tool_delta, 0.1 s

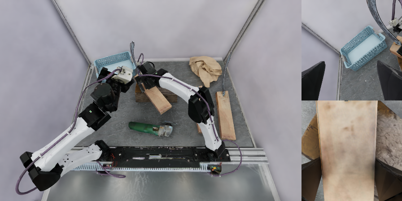R -43 737 527, -28 79 54, 87 -3 50, 81. L -184 488 421, 3 0 100, 82 57 -2, 86. Camera 855, -3 87 49, 100 3 0

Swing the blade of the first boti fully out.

R524501485500510501459
